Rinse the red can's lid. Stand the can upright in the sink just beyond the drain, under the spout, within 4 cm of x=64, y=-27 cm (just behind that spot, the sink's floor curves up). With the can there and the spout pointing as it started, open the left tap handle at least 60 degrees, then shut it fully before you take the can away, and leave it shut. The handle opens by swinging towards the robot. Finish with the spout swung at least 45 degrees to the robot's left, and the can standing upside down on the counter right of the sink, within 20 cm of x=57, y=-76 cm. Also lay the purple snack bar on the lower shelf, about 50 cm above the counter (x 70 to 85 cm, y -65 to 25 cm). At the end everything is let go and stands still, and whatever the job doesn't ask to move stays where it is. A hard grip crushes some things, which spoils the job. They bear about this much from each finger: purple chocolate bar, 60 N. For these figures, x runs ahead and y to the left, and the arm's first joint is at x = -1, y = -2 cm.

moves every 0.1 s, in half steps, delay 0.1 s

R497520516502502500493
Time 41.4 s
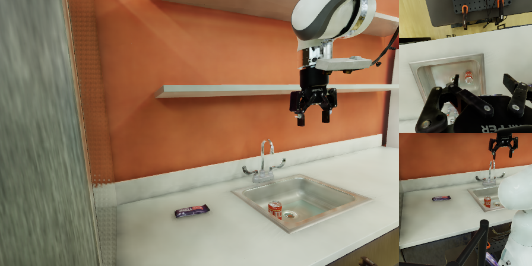C507 R587518396504600502404505473084e612439279

R495542530506502503493
R489584559512506503495
R487618579514508505500
R486646597516510505500
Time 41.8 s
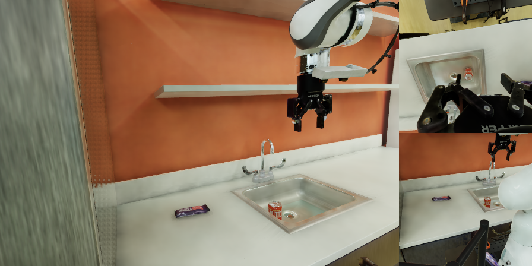C507 R585524402503600506404504473077e611438283

R487658605516512505500
R486664611518512506500
R486664615518512506500
R486664617517512508500
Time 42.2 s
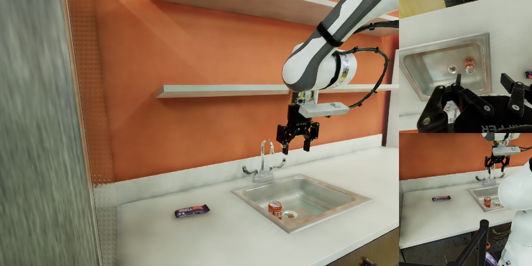C507 R582546417500599517403503478077e606435300

R486664617517514508500
R484664619517514508500
R483662623517512508500
R484654611516510505500
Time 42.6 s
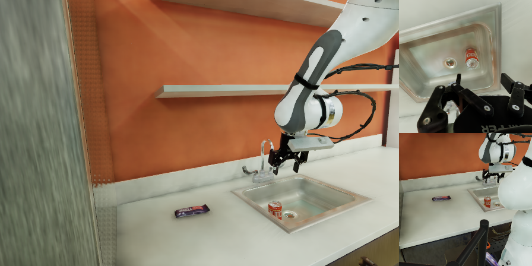C507 R580569432497596527401501484077e598437326

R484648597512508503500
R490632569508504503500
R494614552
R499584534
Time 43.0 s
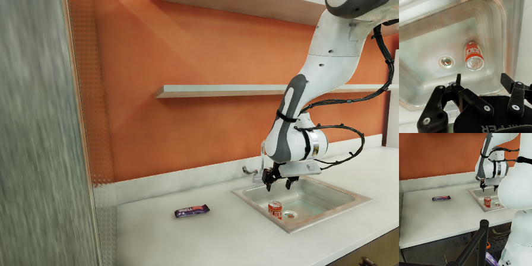C507 R578591443496594533401500488077e591447349

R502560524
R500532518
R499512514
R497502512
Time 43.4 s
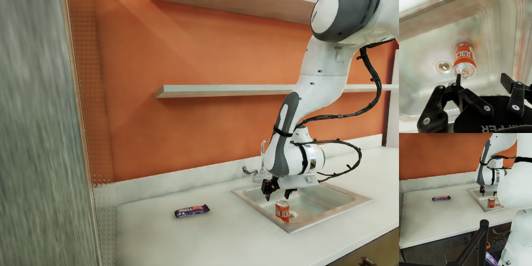C507 R578601446496594533401500489077e590454358

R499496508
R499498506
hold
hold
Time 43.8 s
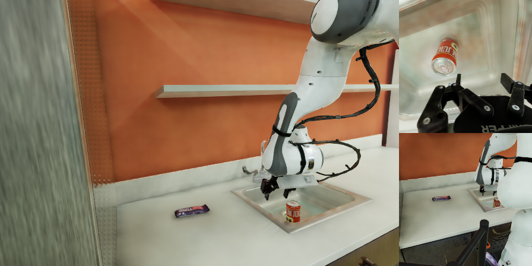C507 R578600447496594534401500488077e590454359

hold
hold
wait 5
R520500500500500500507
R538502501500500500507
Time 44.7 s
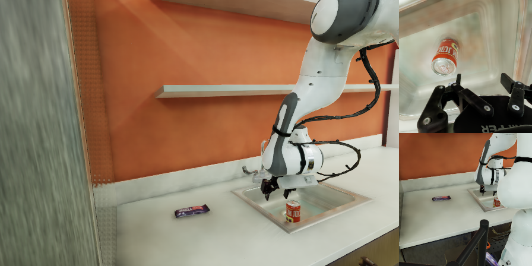C507 R578600447495594534401500488078e591455359

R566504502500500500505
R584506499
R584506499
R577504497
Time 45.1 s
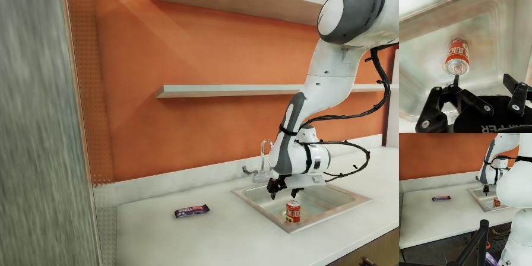C507 R587601448496594534401499489084e596455360

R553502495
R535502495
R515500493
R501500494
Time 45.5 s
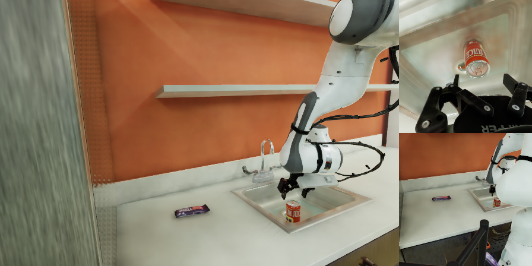C507 R597602448496594533401499490084e603455360

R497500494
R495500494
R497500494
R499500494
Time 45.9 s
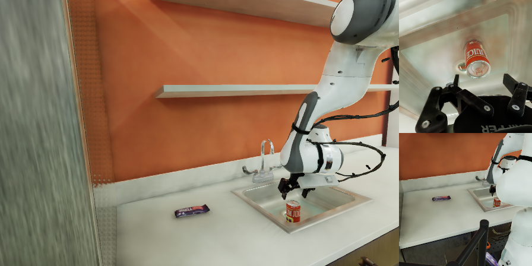C507 R597602448495594533401499489084e604455360

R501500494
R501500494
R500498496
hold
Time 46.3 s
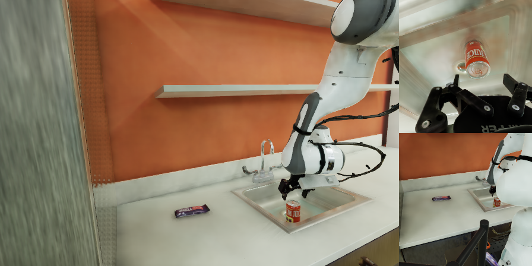C507 R597602447495594534401500487084e604455360

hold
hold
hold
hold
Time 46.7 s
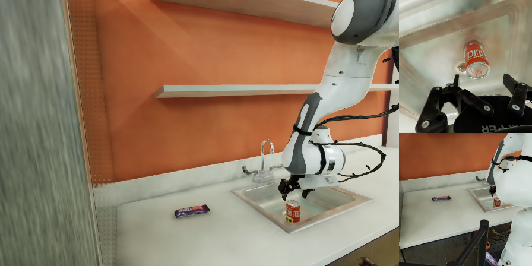C507 R597602447495594534401499488084e604455361

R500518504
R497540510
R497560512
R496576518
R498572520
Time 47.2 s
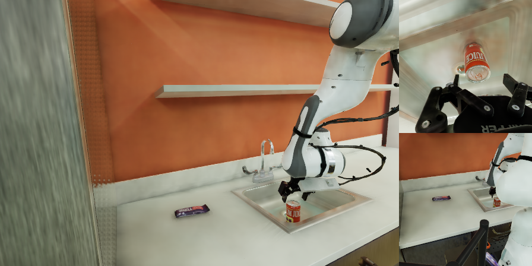C507 R597605447495594534401499488084e604457363

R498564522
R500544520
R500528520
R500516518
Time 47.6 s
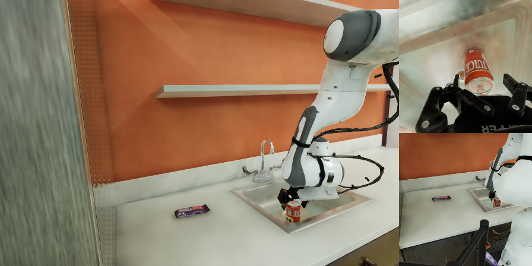C507 R596613447495594533401498488084e605463368

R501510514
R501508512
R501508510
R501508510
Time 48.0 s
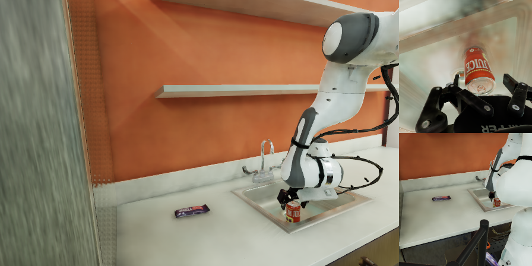C507 R596614448495594534401499488084e605464369

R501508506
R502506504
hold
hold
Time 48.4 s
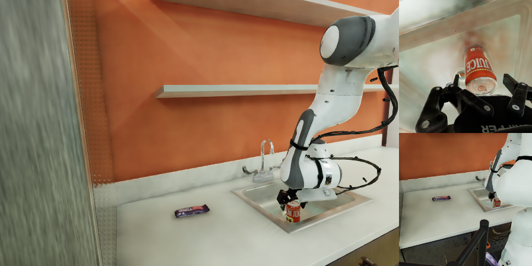C507 R596615449495594534401500488084e604465369

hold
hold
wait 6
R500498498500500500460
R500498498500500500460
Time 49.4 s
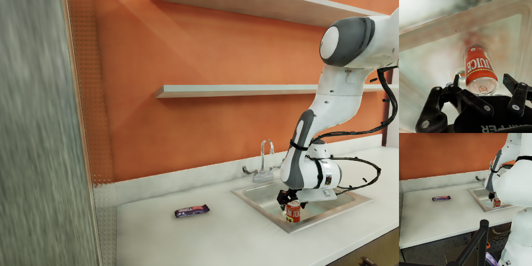C507 R596615450496594534401500488083e604465370

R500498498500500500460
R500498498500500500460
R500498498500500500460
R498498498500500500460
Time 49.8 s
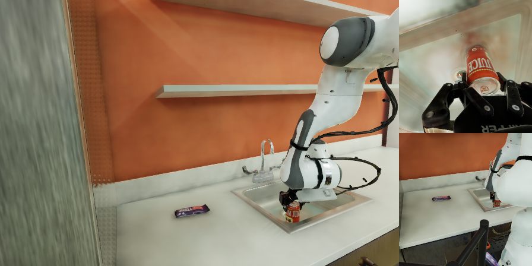C507 R597615450496594534401500488058e604465370

R498498498500500500460
R498498498500500500460
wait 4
R500478502
R499456506
R502448546500516500490
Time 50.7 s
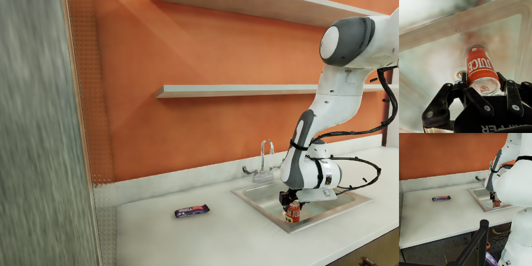C507 R596614450496594534401500488058e603465369

R505444585498530500490
R506458619498540500490
R502474643500544500490
R502492639500542500490
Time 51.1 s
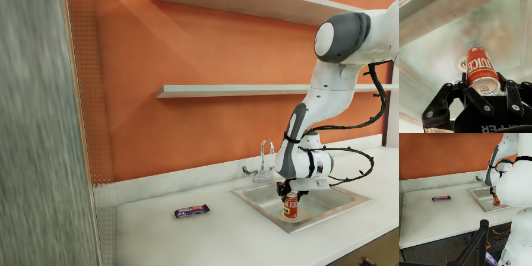C507 R598607459500594534400500502058e598463368

R507510629500540498490
R512534599500528498490
R512548575500518498490
R512554549500508498490
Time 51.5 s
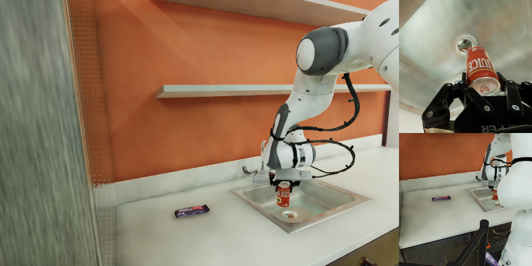C507 R597605474506594534402499520058e589468371

R513554533
R512548525
R508540523
R508528523
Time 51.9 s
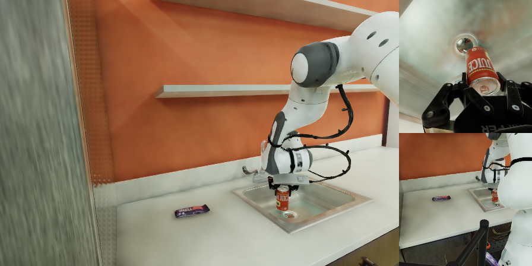C507 R597612477507594533402500522058e587474374

R508520521
R506512521
R506510521
R506510519
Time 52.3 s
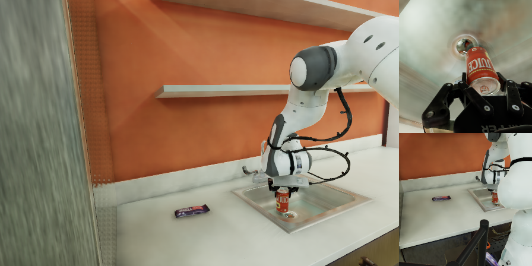C507 R597613477508594532402500522058e587476375

R506510519
R507510515
R507508513
R505506506
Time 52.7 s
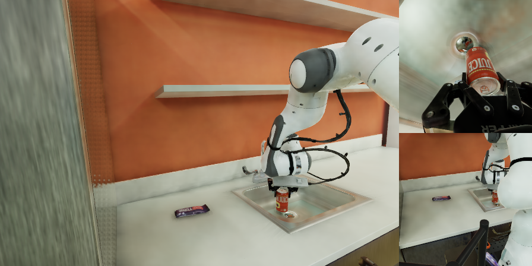C507 R598614479508594533403500523058e587477376

R502502504
hold
R498496498
R498498498
